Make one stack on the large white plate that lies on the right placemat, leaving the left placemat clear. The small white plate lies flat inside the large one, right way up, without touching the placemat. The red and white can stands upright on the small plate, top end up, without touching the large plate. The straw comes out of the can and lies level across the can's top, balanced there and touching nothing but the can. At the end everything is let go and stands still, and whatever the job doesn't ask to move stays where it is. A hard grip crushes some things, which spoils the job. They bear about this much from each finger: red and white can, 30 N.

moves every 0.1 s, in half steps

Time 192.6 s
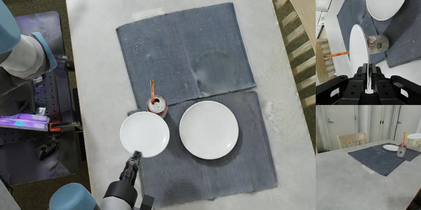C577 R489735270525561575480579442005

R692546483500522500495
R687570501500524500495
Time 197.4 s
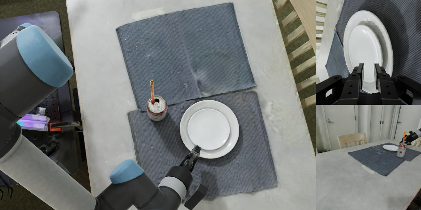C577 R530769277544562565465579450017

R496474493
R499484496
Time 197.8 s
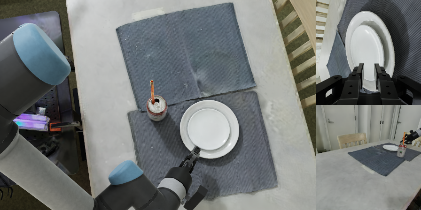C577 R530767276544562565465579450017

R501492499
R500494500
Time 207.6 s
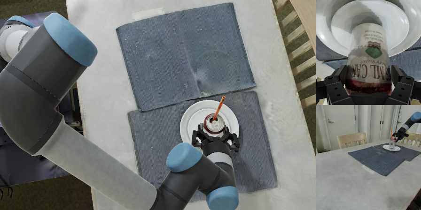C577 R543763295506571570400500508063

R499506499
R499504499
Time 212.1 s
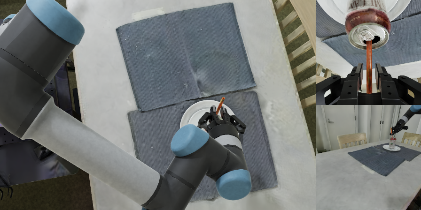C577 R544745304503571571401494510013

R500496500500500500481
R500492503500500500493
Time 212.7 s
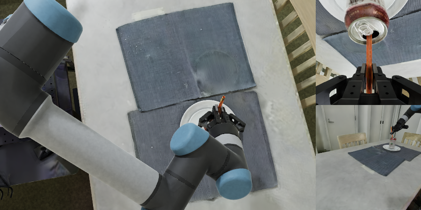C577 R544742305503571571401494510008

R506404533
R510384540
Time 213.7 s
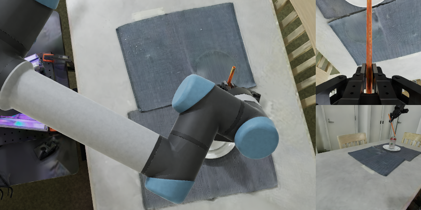C577 R545716314501586552401495510008

R497590479389496504493
R497618473387496504493
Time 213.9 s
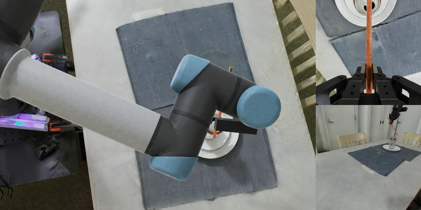C577 R545721313499595531401496510008

R495634472384496504493
R495642472387496504493
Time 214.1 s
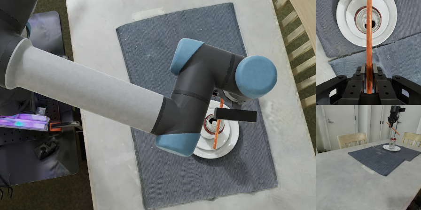C577 R544729311498600507400497510008

R495644474391496503493
R495624480409498502493
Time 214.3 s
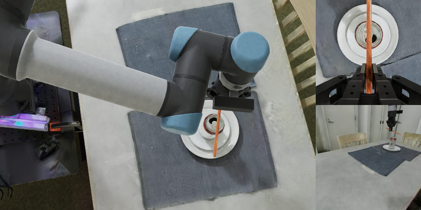C577 R544738309497599484400499509008

R496604487426498503493
R496570493452498501493
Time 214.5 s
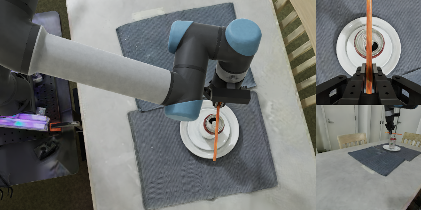C577 R544744308497595468400500509008

R497546497472498502493
R500528500486500502493
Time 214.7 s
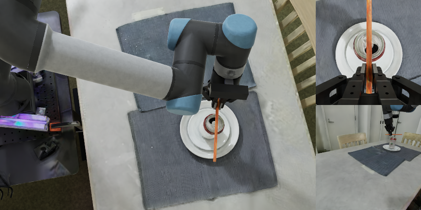C577 R544746307497592461400501508008

R499518501493500501493
R500514503
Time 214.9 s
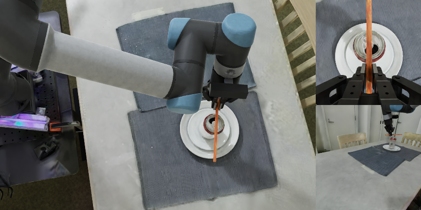C577 R544747307497591459400501509008

R500510503
R500510503
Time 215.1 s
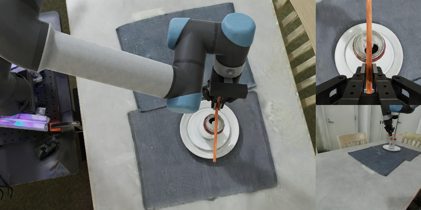C577 R544748307497591459400501509008

R500506503
hold
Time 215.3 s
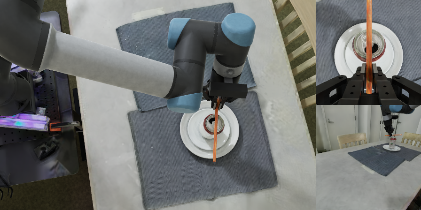C577 R544748307497591459400500509008

hold
hold
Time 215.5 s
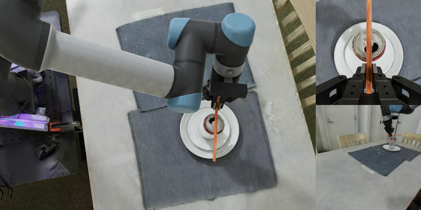C577 R544749308497591459400500509008

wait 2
R501504501
R500510503
R501516504
R500524506
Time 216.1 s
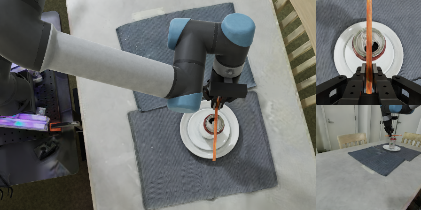C577 R544749308497591459400500509008

R500524506
R501522504
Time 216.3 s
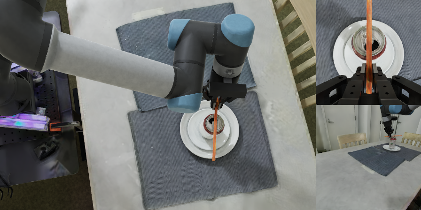C577 R544751308497591459400500509008

R500516503
R501510501
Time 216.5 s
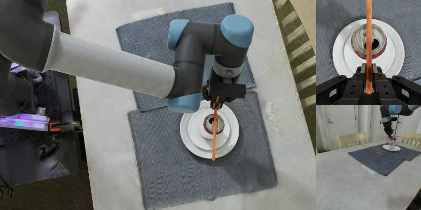C577 R544752308497591459400500509008

R500506500
hold
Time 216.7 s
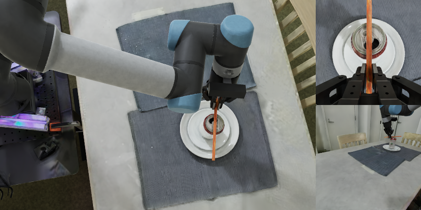C577 R544752308497591459400500509008

hold
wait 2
R500500500500500500540
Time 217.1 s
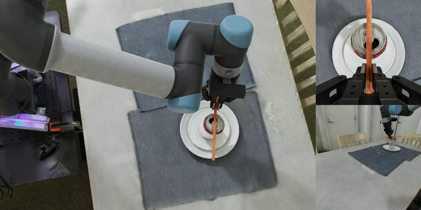C577 R544753308497591459400500509008

R500498500500500500540
R501496501500500500540
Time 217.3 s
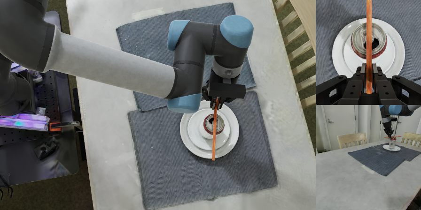C577 R544753308497591459400500509012

R500494503500500500540
R501476510500500500540
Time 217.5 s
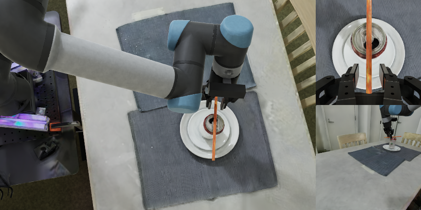C577 R544753308497591459400500509038

R502460517500500500540
R503426527500500500540
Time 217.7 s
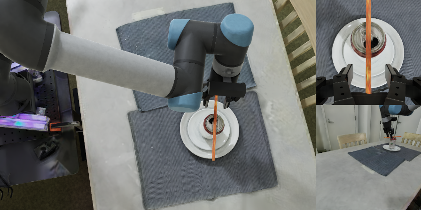C577 R544751309496591459400500509051

R504398534500500500537
R504392534500500500531
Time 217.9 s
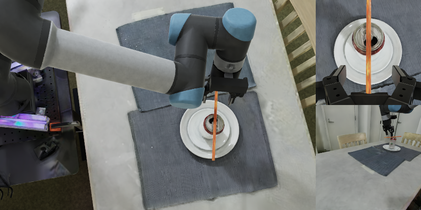C577 R544746311496591459400500509073

R504396531500500500519
R503422521
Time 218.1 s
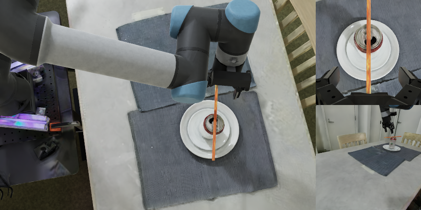C577 R544741313496591459400499509085

R502446514
R503464509
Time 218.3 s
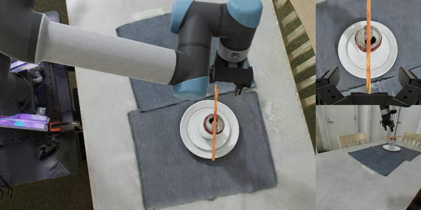C577 R544738314496591459400499509085

R501476504
R501482501
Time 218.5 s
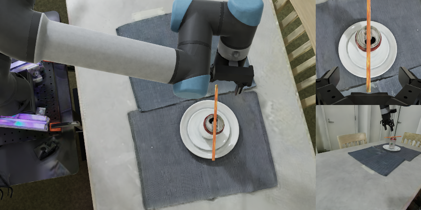C577 R544736314496591459400499509085

R501488501
R500492500
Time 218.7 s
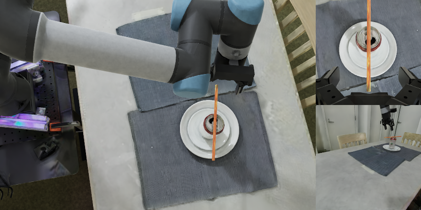C577 R544735315496591459400499509085

hold
hold
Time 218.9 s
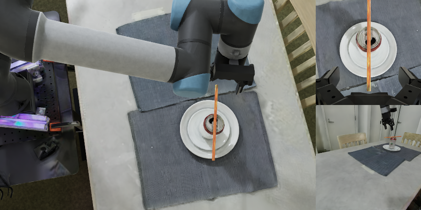C577 R544735315496591459400500509085

hold
hold
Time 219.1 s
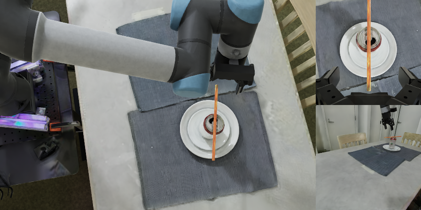C577 R544735315496591459400500509085

hold
hold
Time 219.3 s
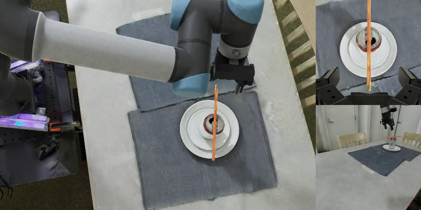C577 R544735315496591459400500509085

hold
hold
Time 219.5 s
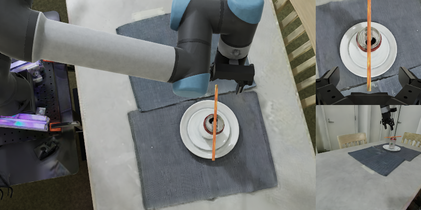C577 R544735315496591459400500509085

hold
hold
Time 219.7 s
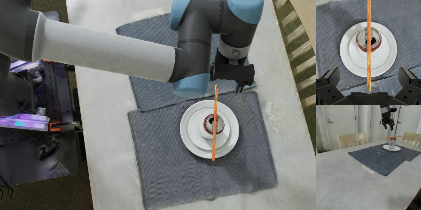C577 R544735315496591459400500509085

hold
hold
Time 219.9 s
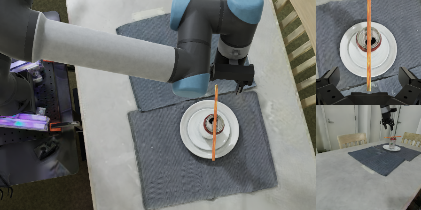C577 R544735315496591459400500509085

hold
hold
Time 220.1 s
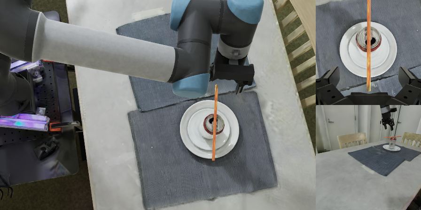C577 R544735315496591459400500509085

done
